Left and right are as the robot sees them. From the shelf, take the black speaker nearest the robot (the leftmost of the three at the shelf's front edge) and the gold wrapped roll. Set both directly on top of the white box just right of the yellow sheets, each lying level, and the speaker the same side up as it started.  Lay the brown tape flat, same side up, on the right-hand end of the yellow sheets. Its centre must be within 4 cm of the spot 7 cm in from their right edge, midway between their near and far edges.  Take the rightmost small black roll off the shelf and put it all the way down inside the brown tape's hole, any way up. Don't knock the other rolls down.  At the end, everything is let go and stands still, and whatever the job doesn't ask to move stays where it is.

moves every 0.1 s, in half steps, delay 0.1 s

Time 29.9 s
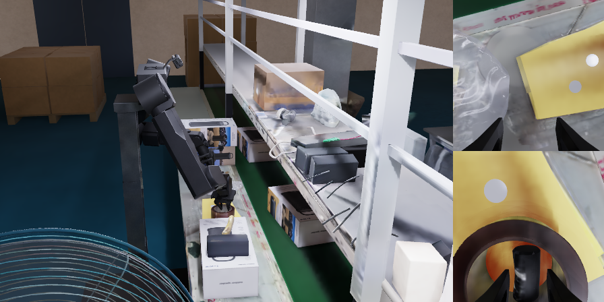C520 R500744710508596528596499472032e486666626 L484717763540592495488500401044e389671786

R481512499
R481512499
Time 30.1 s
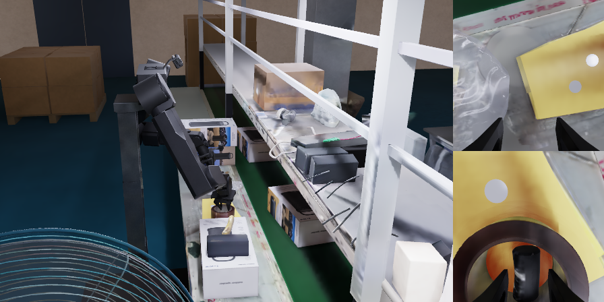C520 R499744710508596527596499473033e486666626 L484717763540592495488500401044e389671786

R484510498
R490506498
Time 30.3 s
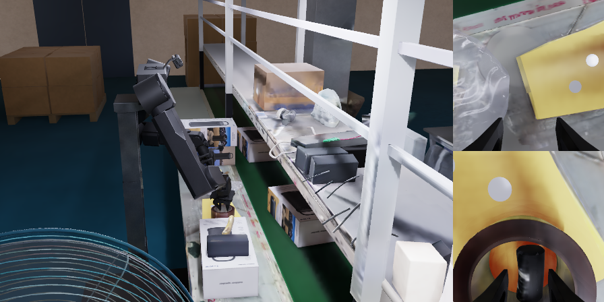C520 R498745710507596527596500473033e486667626 L484717763540592495488500401044e389671786

R496504498
hold
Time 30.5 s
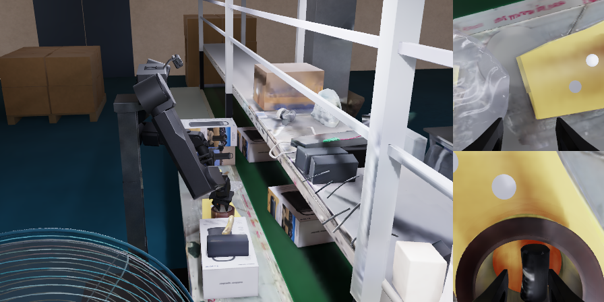C520 R497745710507596527596500473033e485667626 L484717763540592495488500401044e389671786

hold
hold
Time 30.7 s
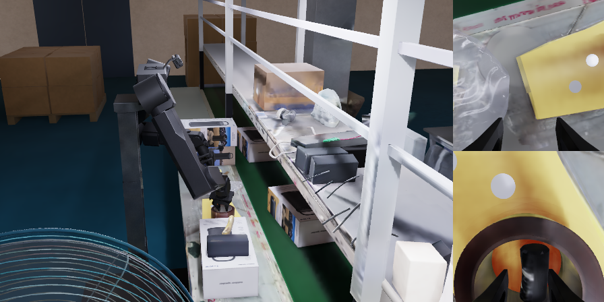C520 R497745710507596527596500473033e485667626 L484717763540592495488500401044e389671786

hold
R500476500
R499452502
R500420504507500499500
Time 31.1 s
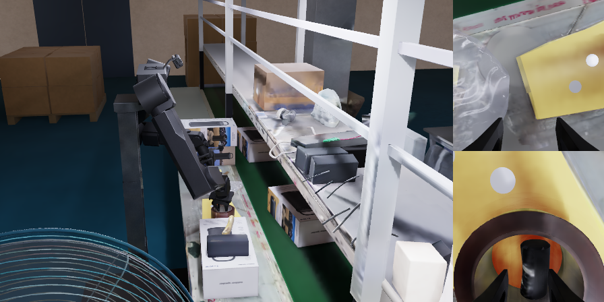C520 R496743709506597524596500474033e485667625 L484717763540592495488500401044e389671786

R508406497505500498500
R513398477
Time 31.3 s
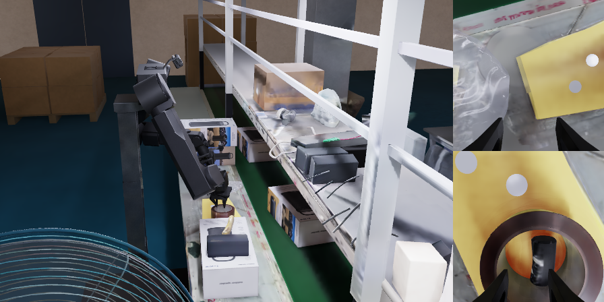C520 R494736708505597524597501474033e486665623 L484717763540592495488500401044e389671786

R514392471506500496500
R510408470508500497500
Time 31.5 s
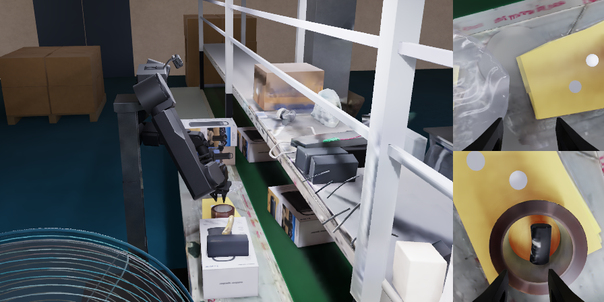C520 R494728706506597524597501474033e486663618 L484717763540592495488500401044e389671786

R511426474506502496500e495480453
R512454487504502495500e495490474
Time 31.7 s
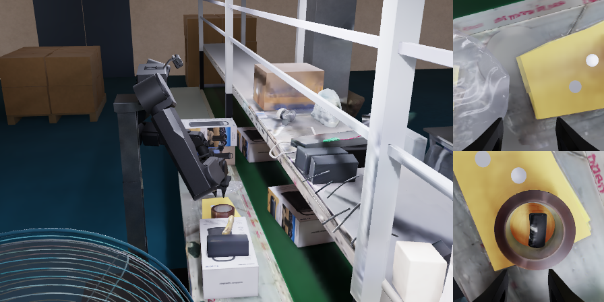C520 R494722702506597524597501474033e486661614 L484717763540592495488500401044e389671786

R509474499505502498500
R502494494
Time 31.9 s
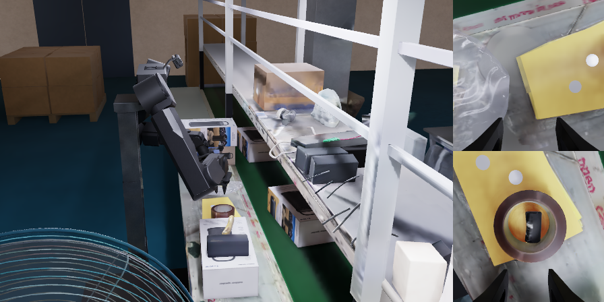C520 R495719703507596526597500474033e486661613 L484717763540592495488500401044e389671786

R504496495
R504496495
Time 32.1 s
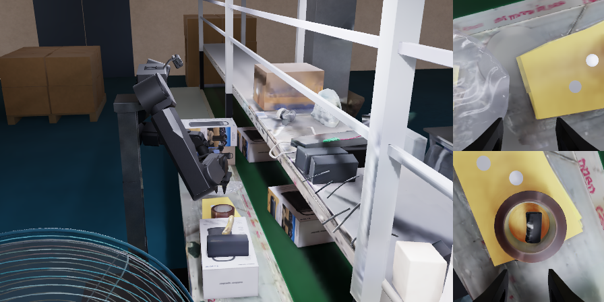C520 R495719703507596526596500474033e486661613 L484717763540592495488500401044e389671786

R504494495
R505496493
R504496495
R503498499
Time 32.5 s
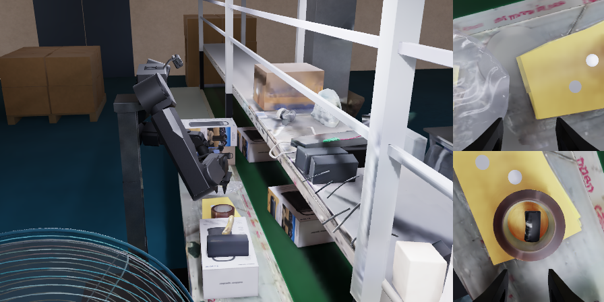C520 R495719702507596526596500473033e486661612 L484717763540592495488500401044e389671786

hold
hold
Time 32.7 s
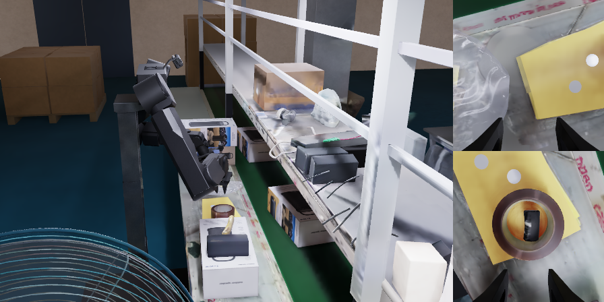C520 R495719702507596526596500473033e486661612 L484717763540592495488500401044e389671786

hold
hold
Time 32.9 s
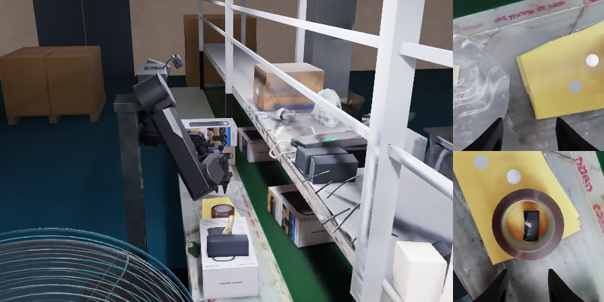C520 R495719702507596526596500473033e486661612 L484717763540592495488500401044e389671786

hold
hold
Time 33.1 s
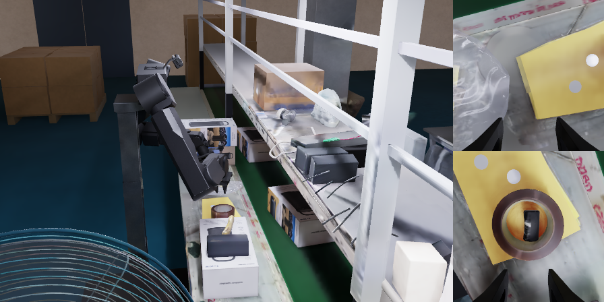C520 R495719702507596526596500473033e486661612 L484717763540592495488500401044e389671786

hold
hold
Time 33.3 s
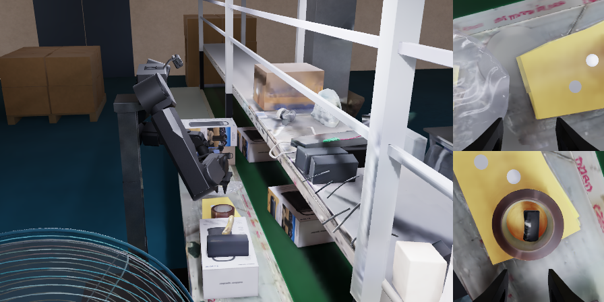C520 R495719702507596526596500473033e486661612 L484717763540592495488500401044e389671786

hold
hold
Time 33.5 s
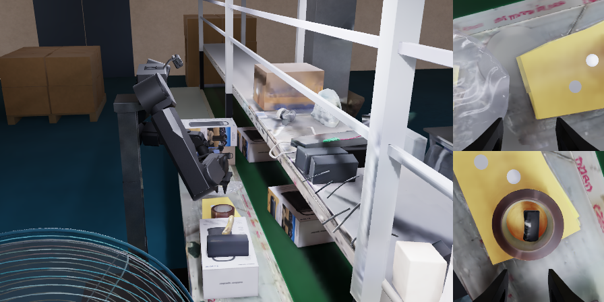C520 R495719702508596526596500473033e486661612 L484717763540592495488500401044e389671786

hold
hold
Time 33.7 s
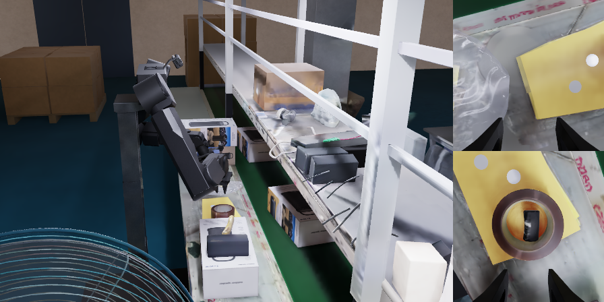C520 R495719702508596526596500473033e486661612 L484717763540592495488500401044e389671786

done
